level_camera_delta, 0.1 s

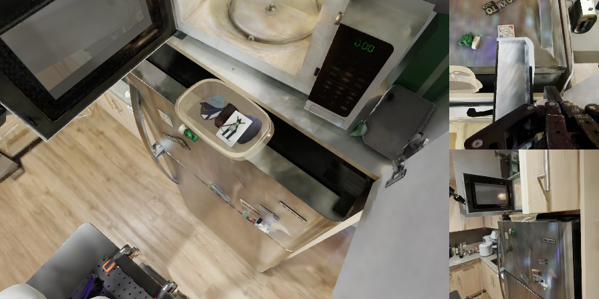R -413 470 338, 51 63 59, -75 -1 66, 0. Camera 547, 0 89 46, 100 0 0

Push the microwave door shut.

R534505475501498496501
